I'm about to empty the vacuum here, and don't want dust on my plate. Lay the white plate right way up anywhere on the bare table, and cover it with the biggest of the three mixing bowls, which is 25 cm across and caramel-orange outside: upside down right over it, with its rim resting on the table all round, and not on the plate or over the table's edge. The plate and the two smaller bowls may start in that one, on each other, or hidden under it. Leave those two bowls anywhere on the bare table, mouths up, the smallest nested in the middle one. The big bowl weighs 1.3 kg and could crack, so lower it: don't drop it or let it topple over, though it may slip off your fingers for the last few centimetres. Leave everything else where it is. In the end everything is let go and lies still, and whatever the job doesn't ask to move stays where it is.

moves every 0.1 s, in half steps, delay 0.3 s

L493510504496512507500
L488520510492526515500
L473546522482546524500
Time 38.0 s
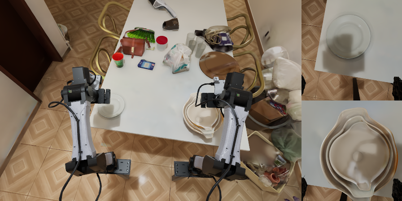C560 R579668344501589546600500498094 L442668349501588548600500498094

L460568530474562532500
L446592538468576534500
L441604543466588534500
L436610547467596530500
L435610549468600528500
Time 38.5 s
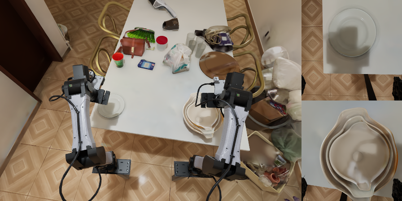C560 R579668344501589546600500498094 L438677353501593536596510473094

L435612549473604522500
L435612549476604517500
L433616552481602514500
L433618552486600510500
L442612545491584507500
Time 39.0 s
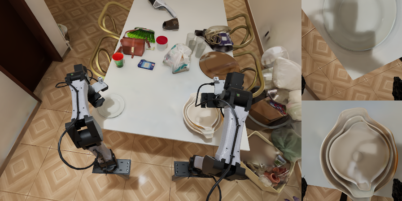C560 R579668344501589546600500498094 L425702363502599513564509424094

L449604539493570504500
L467580524494546500500
L481562507491528498500
L489530499493516498500
L495512495495508497500
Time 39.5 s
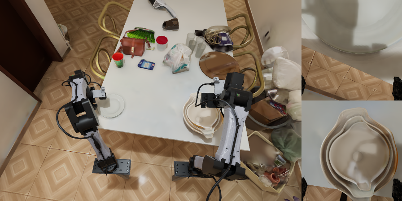C560 R579668344501589546600500498094 L415726370503600503522502402094

L497508490493506498500
L499508490493502498500
L501508489493502498500
L501508487493502496500
L501506487493502498500
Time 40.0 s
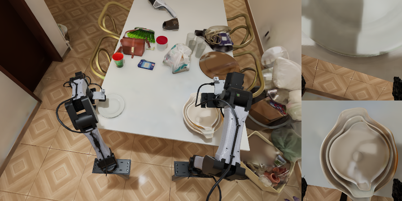C560 R579668344501589546600500498094 L413729372503600503516502401094

L501504489493500498500
L504498491
L504496493
L504496493
L503498495
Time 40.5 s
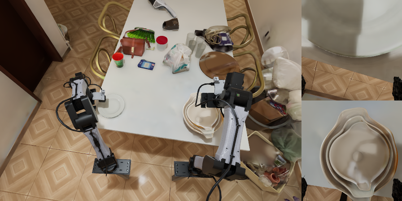C560 R579668344501589546600500498094 L413730371503600501515501401094

hold
hold
hold
hold
L498510507504500501500
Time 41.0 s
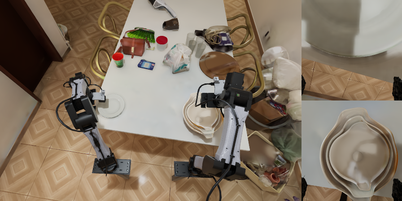C560 R579668344501589546600500498094 L413729370504600499515499401094

L497520511507500502500
L499540511507498502500
L505560509
L514562504502498499500
L521554507
L532536510502494501500
L545524512502494501500
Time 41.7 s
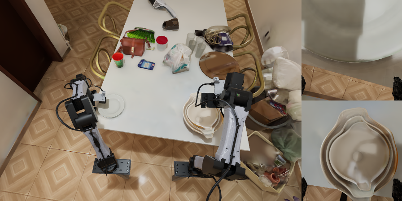C560 R579668344501589546600500498094 L414735370504600499515499401094

L563514518504494501500
L575512516504494501500
L592508518504494499500
L605502521506494498500
L616498520506494498500
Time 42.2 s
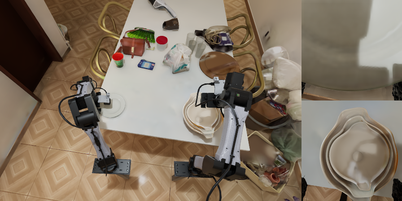C560 R579668344501589546600500498094 L421739371503600498517497401094

L621498518507492496500
L627498515507492494500
L627496515506492492500
L627496515504492491500
L625496515504492491500
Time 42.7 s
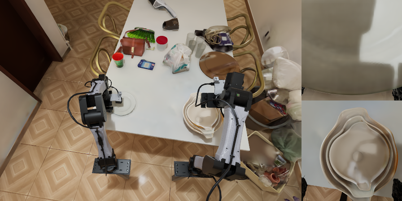C560 R579668344501589546600500498094 L440740375500600497517497401094

L621496518504492491500
L621500518502492491500
L616502515500494492500
L614502514500494492500
L601502511500496492500
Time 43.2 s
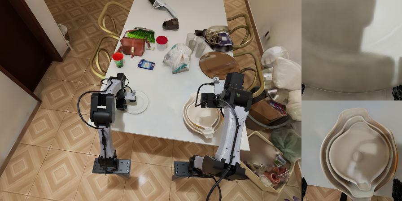C560 R579668344501589546600500498094 L462739378500600499516499401094

L587502507500496492500
L564502505500498492500
L547502504500498492500
L532502502500498492500
L525502501500498492500
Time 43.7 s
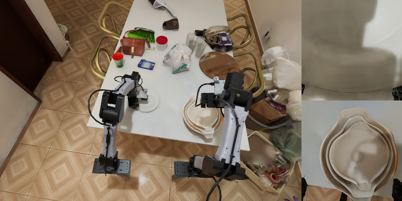C560 R579668344501589546600500498094 L479740381500600500515500401094

L525502499500498492500
L525502499500498492500
L525502501500498492500
L525502499500500492500
L523502500500500492500
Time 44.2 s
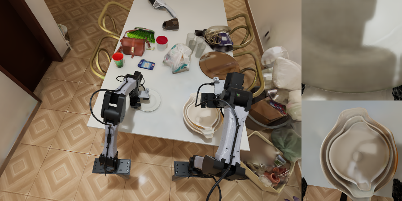C560 R579668344501589546600500498094 L480739381500600500516500401094

L516502500500500494500
L513502501
L507502502
L503502503
L501502504
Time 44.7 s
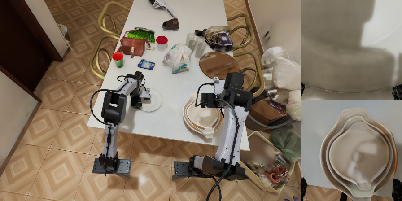C560 R579668344501589546600500498094 L482739381502600499516499401094

L499502504
L499502504
L499502504
L499502504
L499502502
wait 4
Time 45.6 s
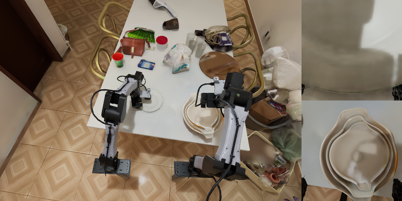C560 R579668344501589546600500498094 L483740381504600500516499401094

hold
hold
R502510499499492490460 L493498496
R503518497498484480460 L487496491496502501500
R497542488495468466460 L477476484494500502500
R490556480493456452480 L466456476492500502500
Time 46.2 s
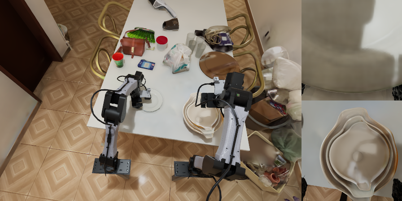C560 R579669344501589546600500498075 L483740381504600500516500401094

R483568469493442444490 L454418467492490500500
R481574470495436439500 L441380460491480498500
R482586474495432439500 L429336455498458494500
R484592480496430441500 L426304452508440492500
R490594486496438449500 L425300438511422489500
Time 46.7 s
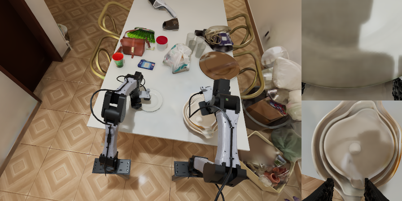C560 R574684339508592537594480528036 L479738378502600495517495402094

R494592493498446455500 L421312426513410486500
R499572498499462467500 L421332416514404484500
R502552501500474477500 L421350410514402482500
R505520505504488486500 L425366402516404481500
R507504502504494493500 L430374405517406479500
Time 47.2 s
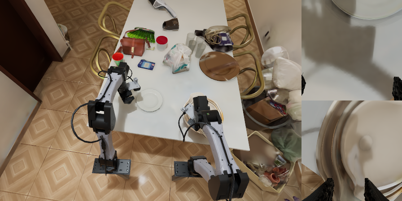C560 R569708331519593532567464565036 L465706373509599510557503418094

R505496503505498495500 L433380407521406480500
R506496500503498495500 L434382411527408478500
R506496498 L439392415528416480500
R506496498 L445400420530424481500
R506496498 L460424437523446487500
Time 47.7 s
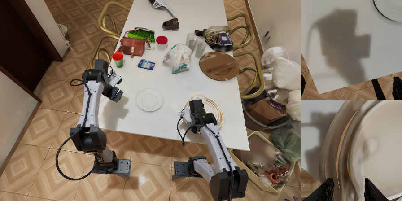C560 R569711332520592533562462568036 L451682361508595531593505462094

R506496498 L472442450521462492500
R503498497 L484464463513478494500
L491474474507486496500
L494480477506490498500
L496482478506492498500
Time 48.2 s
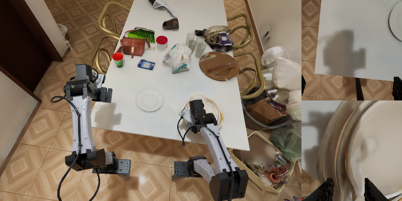C560 R570710332521592534561460568036 L443669352502589545600501493094

L496480478506492498500
L496480478506494498500
L497482480506494500500
L498484486504496501500
L500492494
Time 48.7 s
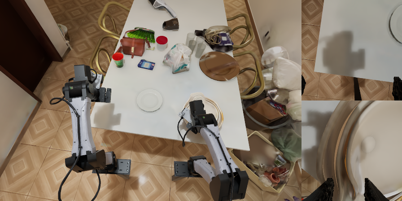C560 R570710331522591534561460568036 L443669351501589546600500496094

hold
hold
L499500504
L499500504
L497500505
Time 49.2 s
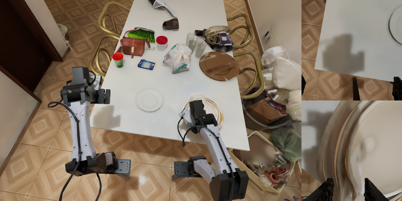C560 R570710331522591534561460568036 L443667348501588547600500498094

L497500503
L497500503
L497500505
L497500503
L497500503
L497500503
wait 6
R501502504501502498500
R502504506503502495500
R501512510504502493500
R501520512504502491500
R505528517504502493500
R508532523505502495500
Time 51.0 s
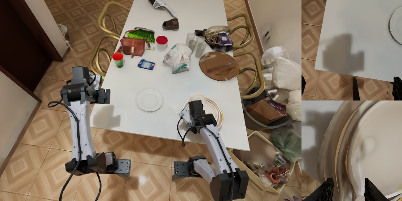C560 R569711332523591535559459569036 L443667349501588547600500498094

R513538525
R516540529
R517544522498502499500
R519550516494502500500
R520552511494502500500
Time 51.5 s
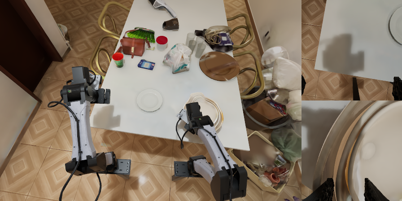C560 R569716335525589538558455568036 L443667349501588547600500498094

R521554507491504496500
R500500500500500500500
R500500500
R501498498
R503502497
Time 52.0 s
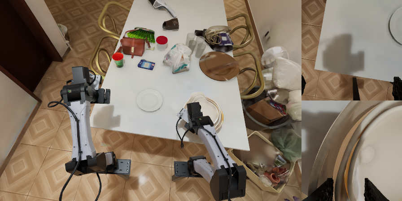C560 R569717336523588540559454567036 L443667349501588547600500498094

R501502498
R501502498
R503502497
R503502497
hold
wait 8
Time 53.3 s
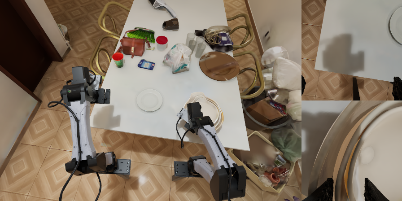C560 R569717336523588541558454567036 L443667349501588547600500498094

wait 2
R498504492492500502500
R496506487487498506500
R495508481480496510500
R498506478473498516500
R500502477466496520500
R501502481468498519500
R500498492474498518500
R496496499481498516500
R497496505489498511500
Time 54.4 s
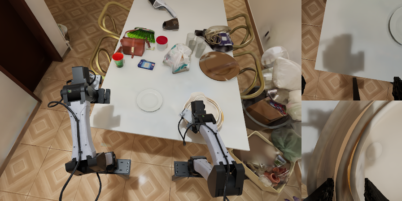C560 R572718333517594528562467571036 L443667349501588548600500498094

R497498511496498507500
R497496513
R496500516501500502500
R497504518
R497510518
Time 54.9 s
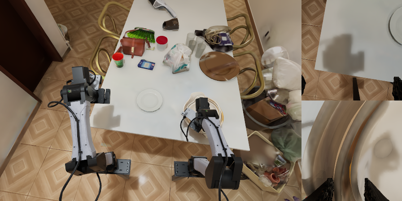C560 R573719333513597522564475573036 L443667349501588548600500498094

R498514515
R497516513499500502500
R499516511
R498512509
R498510507
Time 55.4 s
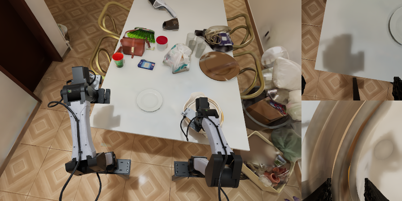C560 R573720333513597521564475573036 L443667349501588548600500498094

R496508507
R496508507
R495508505
R495508505
R495508505
R497508505
R497508505
R498510509
R499514513
R499516513
R501516512
R503516510
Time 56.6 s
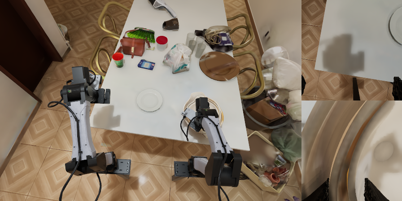C560 R573721334512597521563476574036 L443667349501588548600500498094

R503516510499504502500
R499516504498504501465
R496516501500504500465
R500512508501504498480
R500512506501502498480
R500512506501502498480
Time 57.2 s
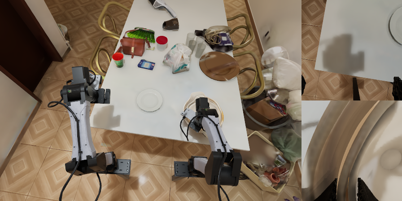C560 R573722333510597520564478574022 L443667349501588548600500498094

R500514506
R500512506
R500512506
R500512506
R502512506
R502512506
R500514506
R499510504
R501508502499502498490
R502500501
R502490501
R503476503503502495490
R504460507507502494490
R504446513510502493490
R503432520514502492490
R502432520516502491490
R503430526521502492490
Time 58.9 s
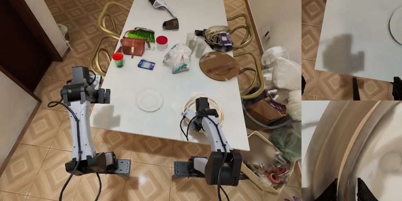C560 R573721334511597520564478574021 L443667349501588548600500498094

R503436524521502492490
R504440524521502492490
R505440526521502492490
R505442526521502492490
R505442526521502492490
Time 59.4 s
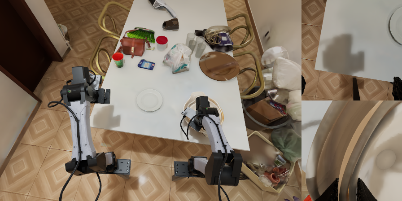C560 R573719333511598519563478574020 L443667349501588548600500498094

R505442526521502492490
R505446526519502495490
R506460528517502495490
R506470529517500493490
R507476531515500494490
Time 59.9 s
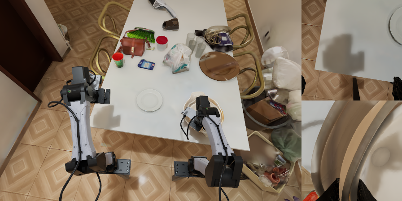C560 R572715333512597520564477573020 L443667349501588548600500498094

R507478531515498494490
R506480529515498496490
R508482529515498496490
R508482529515498496490
R508478529515500494490
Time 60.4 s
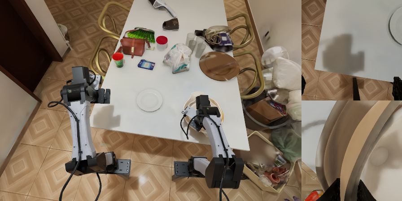C560 R572714332512597520565477573019 L443667349501588548600500498094

R509474526516500491490
R509464526518500491490
R511458524520502488490
R512450522522504488490
R514446519523506485490
R515450517522506488490
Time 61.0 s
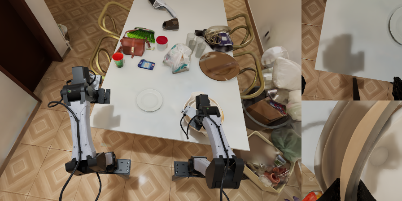C560 R571712334513596523563474573019 L443667349501588548600500498094

R514458515518508489490
R518470512512508492490
R517478510510510491490
R517482510510510493490
R518482512510510493490
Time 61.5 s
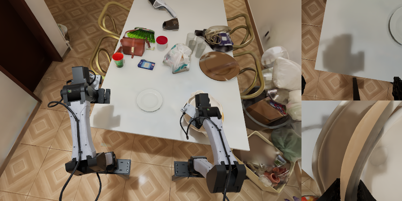C560 R571706336515594530560467573019 L443667349501588548600500498094

R516480514512510492490
R516480514512510492490
R516480514513508494490
R513482515511506495490
R508486514510504497490
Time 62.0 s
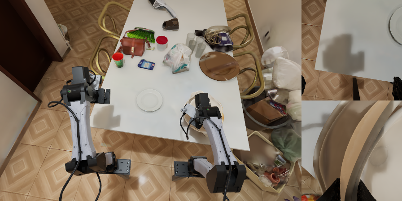C560 R571706335516594529560467572019 L443667349501588548600500498094

R504492513506502498490
R503498512
R500500508
R500500506
R500500506
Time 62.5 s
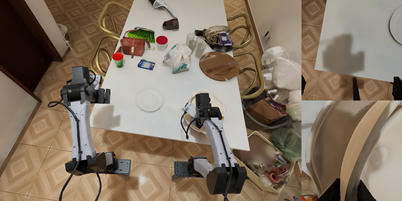C560 R573704336519593532561463570019 L443667349501588548600500498094

R499500504
R499500504
R501494504500498500490
R502486501498494501490
R509466510498490501490
R515450517498486501490
R531440535501480502490
R540438553503474503490
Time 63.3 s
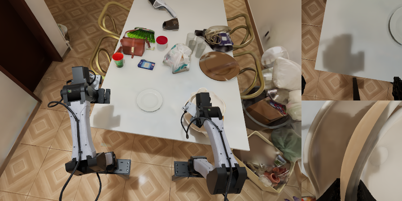C560 R573701337519592535561461569019 L443667349501588548600500498094

R553448572505466505490
R560456587511460503490
R565472598515452502490
R567480608519448503490
R569486620526446503490
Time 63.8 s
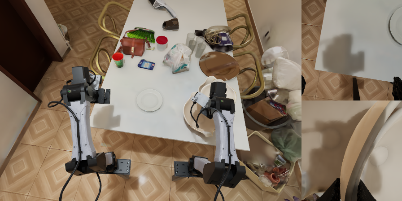C560 R587686347521589541556455570019 L443667349501588548600500498094

R570484632532444504490
R569482636538444504490
R568478639542446503490
R561482639547448504490
R556488634547450506490
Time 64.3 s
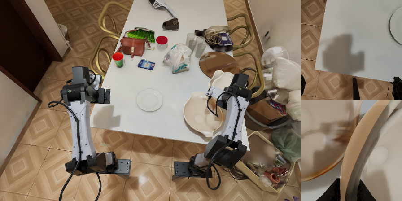C560 R608689358518590540542457580019 L443667349501588548600500498094

R546500628548452507490
R541508624546454510490
R528516617547456512490
R521518613547458514490
R506518602547462514490
